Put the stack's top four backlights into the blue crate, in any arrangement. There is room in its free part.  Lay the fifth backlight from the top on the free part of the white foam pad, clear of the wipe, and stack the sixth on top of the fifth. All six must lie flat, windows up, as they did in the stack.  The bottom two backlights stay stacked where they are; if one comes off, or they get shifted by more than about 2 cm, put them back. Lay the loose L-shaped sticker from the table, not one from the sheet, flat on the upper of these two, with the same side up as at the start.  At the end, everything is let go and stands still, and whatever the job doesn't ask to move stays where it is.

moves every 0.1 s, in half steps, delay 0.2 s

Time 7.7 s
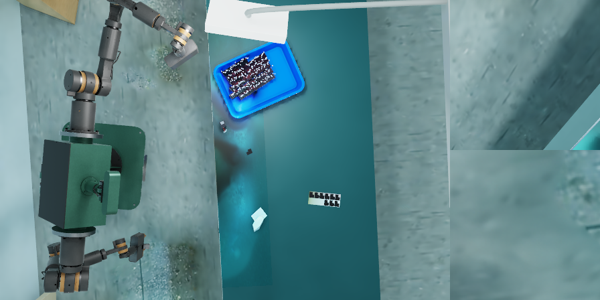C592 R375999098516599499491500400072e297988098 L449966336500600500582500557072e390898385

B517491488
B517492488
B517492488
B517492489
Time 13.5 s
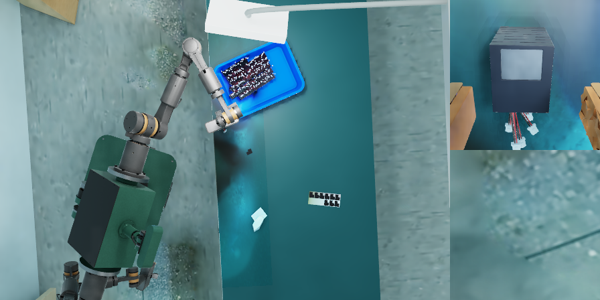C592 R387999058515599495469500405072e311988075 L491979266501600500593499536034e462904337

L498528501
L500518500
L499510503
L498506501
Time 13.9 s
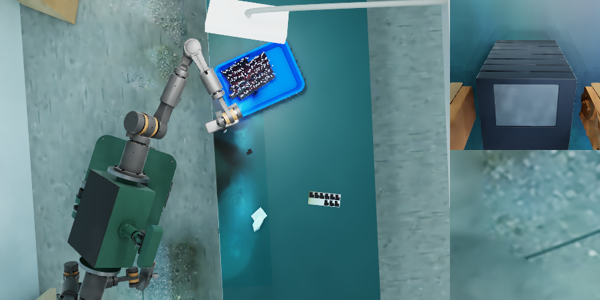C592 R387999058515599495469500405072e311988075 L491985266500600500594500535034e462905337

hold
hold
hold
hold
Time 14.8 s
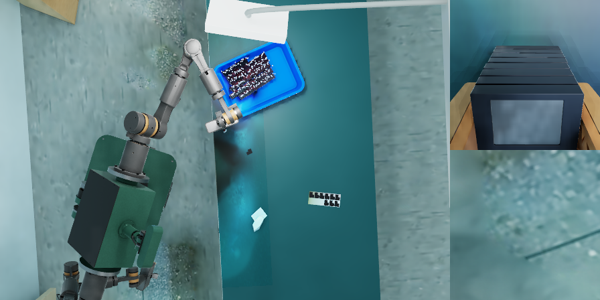C592 R387999058515599495469500405072e311988075 L490986266500600500594500535024e463905337

hold
L500480500500500500507
L501460502
L526444515499508498500
L549432528499516498500
L578458547497530499500
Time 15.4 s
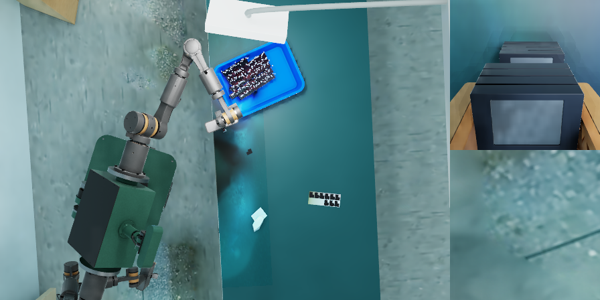C592 R387999058515599495469500405072e311988075 L491981267499600501594500533024e462905337

L600484563499542498500
L607494571500540500500
L607498571500540500500
L604500570500538500500
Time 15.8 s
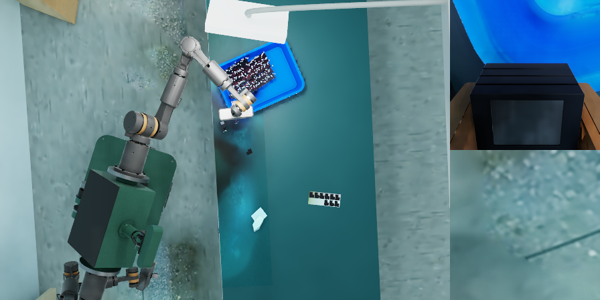C592 R387999058515599495469500405072e311988075 L509974278500600500600500508024e461903338

L604500570500540500500
L605500573502540499500
L605500573502538499500
L603500568500540500500
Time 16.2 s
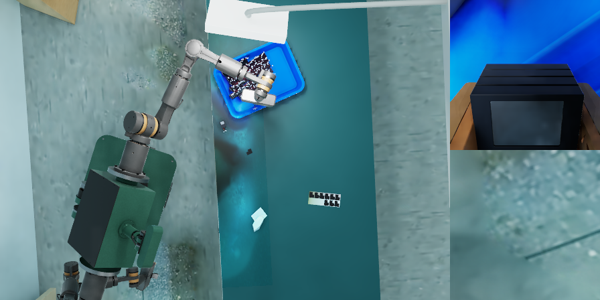C592 R387999058515599495469500405072e311988075 L532973294500600500597499476024e466899334

L604502570501542502500
L586504559503534501500
L570508549502528499500
L541518529500516500500
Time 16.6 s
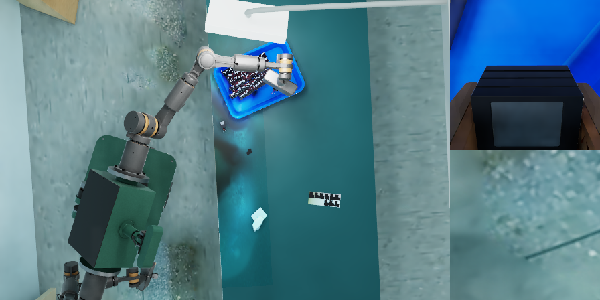C592 R387999058515599495469500405072e311988075 L554973309500600499585499447024e478895323

L517526514
L506516504
L500504500
hold
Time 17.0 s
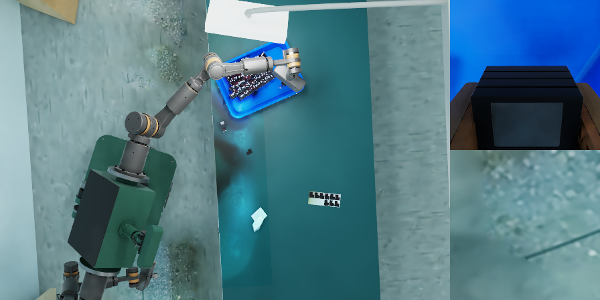C592 R387999058515599495469500405072e311988075 L562977314500600500579500439024e485897316

hold
L499514503
L496526506
L494542508
L496556506
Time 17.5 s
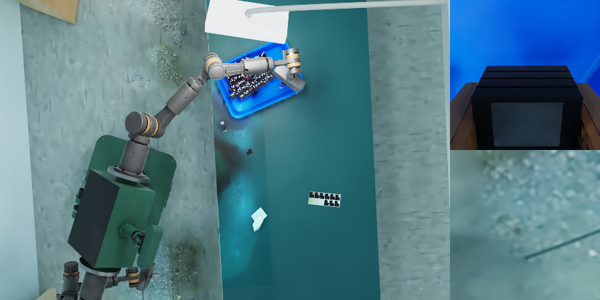C592 R387999058515599495469500405072e311988075 L562978314500600500579500439024e485898316

L494546502
L496534501
L498522501
L498514501
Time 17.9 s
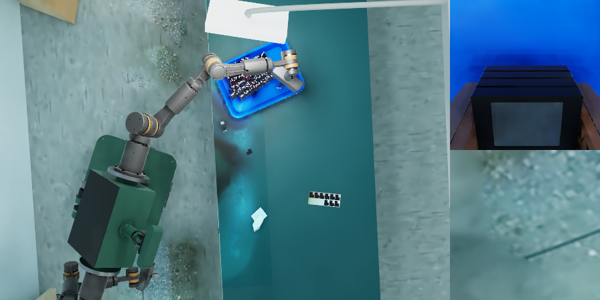C592 R387999058515599495469500405072e311988075 L561988315500600500579500439024e485901316

L500506500
hold
hold
hold
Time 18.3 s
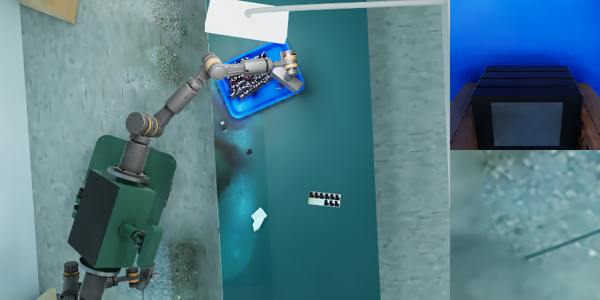C592 R387999058515599495469500405072e311988075 L561990315500600499579500439024e485903316

L500500500500500500514
L500500500500500500512
L500500500500500500505
hold
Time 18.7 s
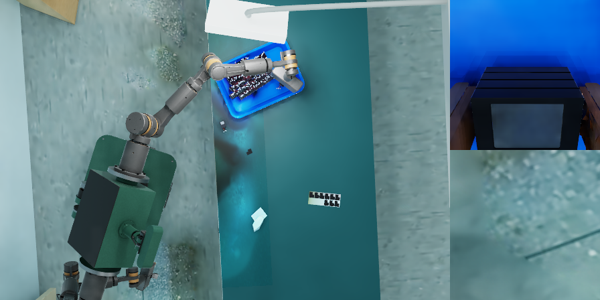C592 R387999058515599495469500405072e311988075 L561990315500600499579500439034e485903316

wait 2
L500480500
L500462500
L497438497
L491418492
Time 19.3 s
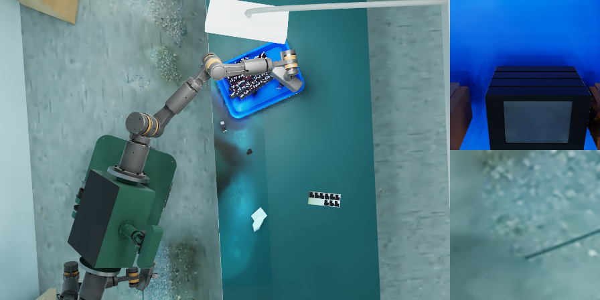C592 R387999058515599495469500405072e311988075 L561988316500600500579500439037e485901317

L459436469499482498500
L426462446500464500500
L407480433499462498500
L401490429499462498500
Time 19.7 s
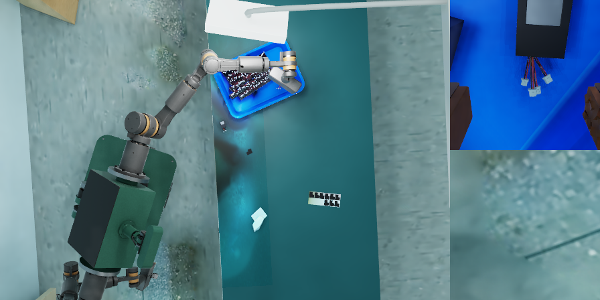C592 R387999058515599495469500405072e310988075 L554976310499600501585501447037e479896322

L397496428497460499500
L397498428497460499500
L395498429499460498500
L395498429499460498500
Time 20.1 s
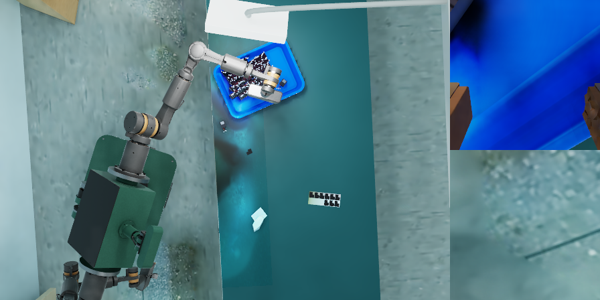C592 R387999058515599495469500405072e310988075 L533974295499600501597501477037e467899333

L397498428500460500500
L397498428500460500500
L403504433500462500500
L408510437500460500500
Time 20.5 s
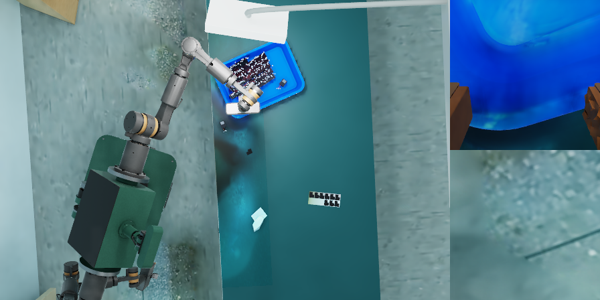C592 R387999058515599495469500405072e310988075 L510974279500600500600500509037e461903338

L431526455500474500500
L452538469500488500500
L474540483
L488538495
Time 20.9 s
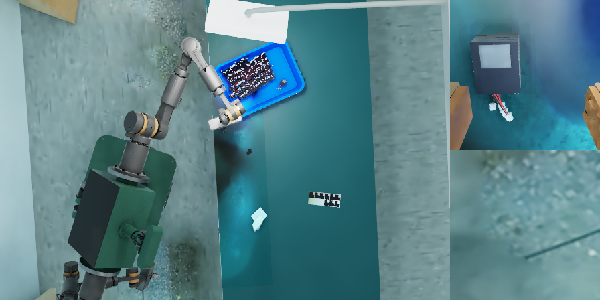C592 R387999058515599495469500405072e310988075 L493977268500600500594500533037e461904338

L496520501
L498506501
hold
hold
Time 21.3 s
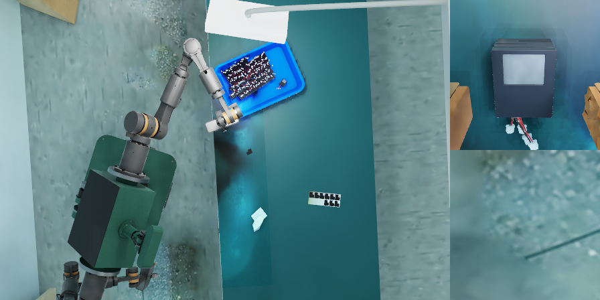C592 R387999058515599495469500405072e310988075 L491983266500600500594500535037e462905337

hold
L499512503
L497526503
L497522503
L496514501
L498506501
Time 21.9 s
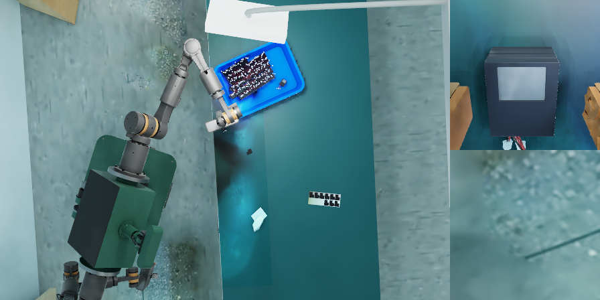C592 R387999058515599495469500405072e310988075 L491986267500600500594500534037e462906338

hold
hold
hold
L500500500500502500484
L500500500500502500484
